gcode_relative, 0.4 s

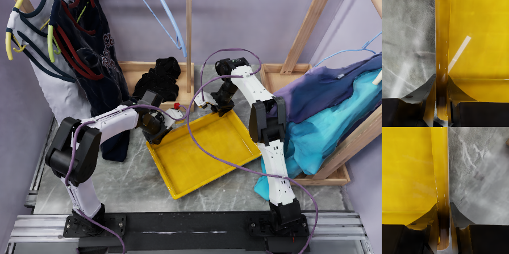R 444 -130 42, -20 37 -91, 89 46 -1, 13. L 315 115 48, 18 -37 -91, -88 -48 2, 13. Camera -181 -4 963, 52 -1 -86, 0 -100 1

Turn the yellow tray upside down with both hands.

T1 G91 G1 X-18.1 Y-9.9 Z61.5 A5.8 B-10.4 C-4.8 S0.0
T2 G91 G1 X0.5 Y-0.3 Z60.2 A6.1 B-11.0 C-4.3 S0.0
